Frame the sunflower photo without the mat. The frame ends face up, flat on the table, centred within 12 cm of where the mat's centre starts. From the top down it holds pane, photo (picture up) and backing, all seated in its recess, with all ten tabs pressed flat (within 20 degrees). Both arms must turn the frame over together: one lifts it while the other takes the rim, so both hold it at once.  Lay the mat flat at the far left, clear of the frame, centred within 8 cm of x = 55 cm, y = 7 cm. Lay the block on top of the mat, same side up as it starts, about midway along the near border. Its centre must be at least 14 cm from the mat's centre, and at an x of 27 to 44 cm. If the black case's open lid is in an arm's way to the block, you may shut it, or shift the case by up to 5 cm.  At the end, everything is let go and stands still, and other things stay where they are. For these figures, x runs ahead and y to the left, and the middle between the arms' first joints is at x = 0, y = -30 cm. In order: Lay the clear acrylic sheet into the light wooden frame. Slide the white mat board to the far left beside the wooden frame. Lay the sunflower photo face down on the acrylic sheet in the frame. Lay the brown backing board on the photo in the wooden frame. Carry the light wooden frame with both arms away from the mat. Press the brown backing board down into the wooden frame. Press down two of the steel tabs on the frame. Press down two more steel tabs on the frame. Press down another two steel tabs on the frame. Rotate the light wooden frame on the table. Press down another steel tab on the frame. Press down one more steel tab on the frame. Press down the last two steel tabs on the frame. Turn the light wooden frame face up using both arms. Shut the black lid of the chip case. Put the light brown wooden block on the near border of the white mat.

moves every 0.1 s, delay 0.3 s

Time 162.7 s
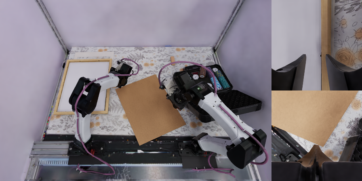C559 R545697343468591526564500577000 L449723404453560565579562500025

R488520473499484494500 L528494503496507491500
R489517476499486495500 L523499502495507491500
R489518475499485495500 L534502506495509487500
R489518476499486495500 L542507507494511485500
R489519476499486494500 L543509507494511485500
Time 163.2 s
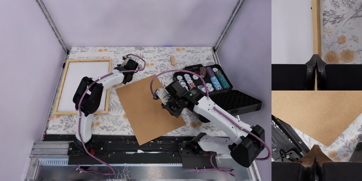C559 R540705332471594515547500588000 L461716409460562568582557497000

R488521474498485494500 L547510508494512484500
R488523474498486493500 L548510507493513483500
R489522475498487493500 L546508508494512484500
R491523476498486493500 L548507508494513483500
R492524478498486493500 L550507507494514482500
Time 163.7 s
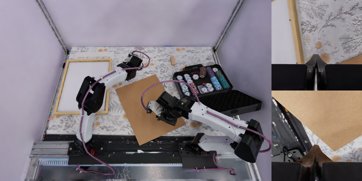C559 R536712323475596508529499596000 L475717412478569569589543486000

R494523480498487494500 L547507507495513483500
R495525482499491496500 L550506507495513482500
R497527484499495498500 L553505508495514482500
R498525487 L551503509496513482500
R499528489 L548507509496514481500
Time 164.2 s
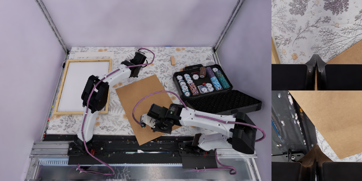C559 R532720314482598501511501599000 L490719416498575566593526473000

R498527491 L542511507496513482500
R499527492 L538512508496513482500
R499518494 L529506509498510485500
R498510497 L522504511500507488500
R498504498 L516502513502504491500
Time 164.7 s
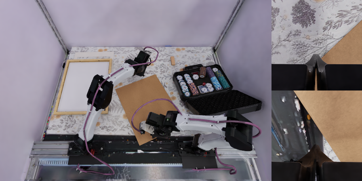C559 R532730310483599500509502600000 L504724418519577560591509460000

R500503498 L513502514503503493500
R502503497 L511504514503502494500
R504503496 L509505512503502494500
R504503497 L508503512503502494500
R504502498 L509501512503502494500
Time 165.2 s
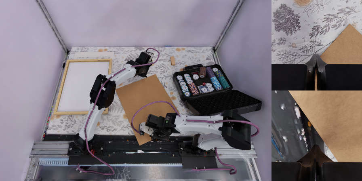C559 R531732310481598501509501600000 L508728419525578558590504457000

R502501499 L508503512502502494500
L507502511502502495500
L507499510502502495500
L506495510503502495500
L506492510503502494500
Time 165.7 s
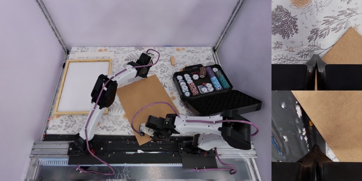C559 R532733309482598501509501600000 L509732420525577558590503456000

L505493509503502495500
L505493509503502495500
L505494508503501495500
L504495506502501497500
L501497504
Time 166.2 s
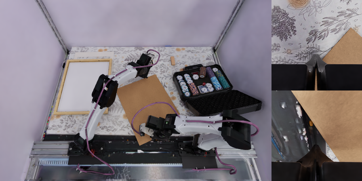C559 R532733309482598501509501600000 L510732421527577558590502456000

L498499502
L497500501
L497501501
hold
hold
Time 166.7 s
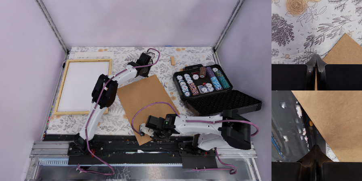C559 R532733309482598501509501600000 L512730422530574559589500455000

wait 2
L500503499
L500506499
L500508499
L500511499
L500513499
L499514498
L499516498
L498517497
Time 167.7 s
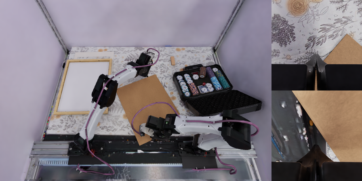C559 R532733309483598501509501600000 L512731423530574560589500455000

L497520495
L496523494
L496521494
L497517495
L497514495
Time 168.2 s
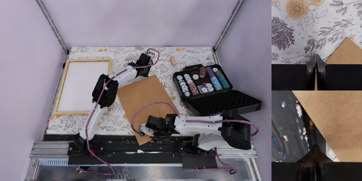C559 R532733309483598501509501600000 L512733424531573561589499455000

L496514494
L496514494
L496514494
L496514493497500502500
L500500500500500500500
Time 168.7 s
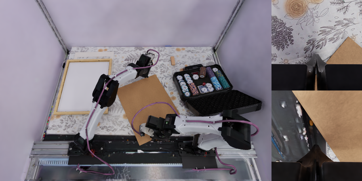C559 R532733309483598501509501600000 L513733424531573561589499455000

L500500500
hold
hold
R497504500 L499503492
R495508500 L498507486497500502500
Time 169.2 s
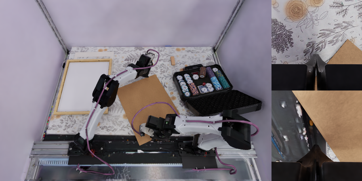C559 R532733309483599501509501600000 L513733425532571562589499455000

R490509500 L497510479496500503500
R484508501 L494513473494500504500
R483504502 L494517469493500505500
R482500503502501503500 L494520466493500505500
R481496504502501505500 L495523465492500505500
R479494505502501505500 L495526463491501505500
R480494507502502505500 L497530460490501506500
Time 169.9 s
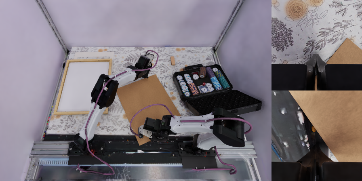C559 R531737308487599499508502600000 L513733423534568565589499455000

R480495509502502504500 L499534456489501506500
R473495510502501504500 L507533457488501507500
R466494511502501504500 L514532458487501507500
R462494510502501505500 L515533460486502507500
R461494508502501505500 L515533463486502507500
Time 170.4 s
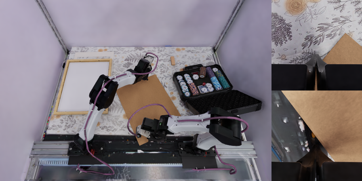C559 R528737309487599499508502600000 L513733421533564569590500457000

R458494509503501507500 L518533463486504506500
R456495510504501507500 L520534462486504505500
R456496511504501508500 L521534460485505505500
R456496511504501508500 L521534460485505505500
R456497512505502508500 L521535459485506505500
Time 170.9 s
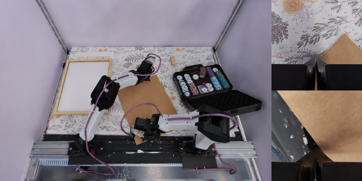C559 R518737308490599497508504600000 L516733420530564571592502460000

R455497513505502508500 L522535458485506505500
R456496513505502507500 L521536457485506505500
R457496514505502507500 L521536456484506505500
R458495514506502507500 L520537456484506505500
R462495512505501506500 L517537458485506506500
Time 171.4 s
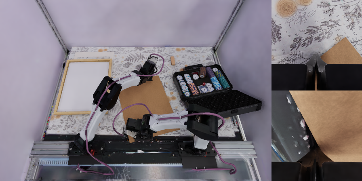C559 R509737308489599496508505600000 L519732420530564571592502460000

R469495511505501505500 L512537462485505506500
R473495511505501505500 L510537464486504506500
R476495510504502504500 L509537464486504506500
R477496510504502504500 L508537464486504506500
R477496510504502504500 L508537464486504506500
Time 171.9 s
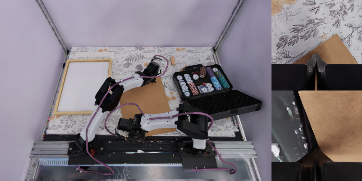C559 R499737309487599497508504600000 L524733416531565570591501459000

R481496509504502504500 L507537465486504506500
R485495509504501504500 L506536468487504506500
R488496508504501504500 L504535470487505506500
R489496507503501504500 L503534472487505507500
R490496507503501504500 L502533473487505507500
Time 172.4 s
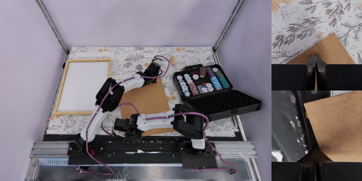C559 R496737309487599498508503600000 L526733415531565569591500459000

R490496507503501504500 L502534473487505507500
R490496507503501504500 L502534472487505506500
R490496507503501504500 L502534472487505506500
R490496507503501504500 L502534472487505506500
R490496507503501504500 L502534472487505506500
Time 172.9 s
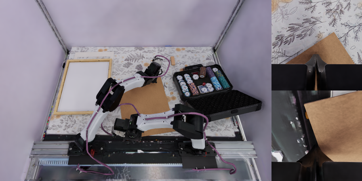C559 R496737309487599498508503600000 L526733415531566569591501459000

R490496507503501504500 L502534472487505506500
R491496506503501504500 L502534472487505506500
R492497506503501503500 L502534472487504506500
R495498504502501502500 L501534472488504506500
R498498503 L501534472488504506500
L501534472488504506500
L501534472488504506500
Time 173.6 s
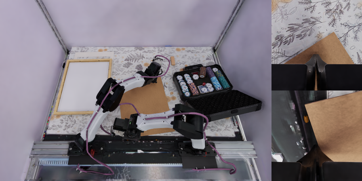C559 R494737311484599500509501600000 L526733415531566569591500459000

L501534472488504506500
R502497498 L500521481488504506500
R502495496 L500509489488504506500
R502494495 L500497497488504506500
R503493495 L499496497489504505500
R506485492 L491488498492503504500
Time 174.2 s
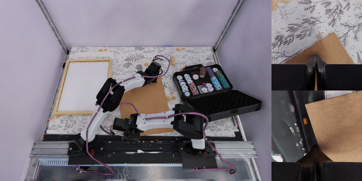C559 R493736311483599501509501600000 L526733415530567567591501458000

R508476490 L484480500495502502500
R511473490505499499526 L476476505497495502540
R513473488511498497526 L468472508497487502540
R516483487517498494523 L458472511497481502540
R518492488519499492500 L457472510498477501513
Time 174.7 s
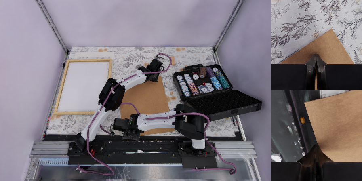C559 R493733312482598506510496599003 L526733415531574560589499455006

R520497494521500492500 L454471512500475500508
R521499498521501492500 L452470514501474501500
R521501499516502492500 L459470513502478501500
R523504499516502491500 L464472511503479500500
R525507500515502490500 L471474509503481500500
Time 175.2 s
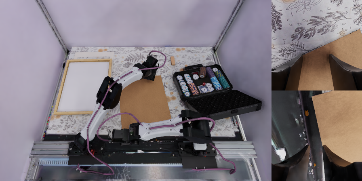C559 R492728309481593530506470595026 L513733418516578560597500474049

R526509499515501489500 L473475508503481500500
R525511498510501489500 L477475507503485501500
R526512499509501488500 L478478507503488501500
R526512500509502489500 L480480507504491501500
R525512499510501488500 L483483507504493501500
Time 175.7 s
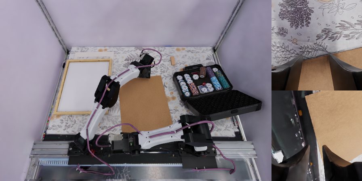C559 R493726309481586548507453588026 L506733420505579561600499492049

R525512498510501488500 L484485506504495501500
R525511499510501488500 L484487506504495501500
R526509500514501488500 L485487506504495501500
R526508500519501488500 L485487506503495502500
R524508500516500489500 L485487506503496502500
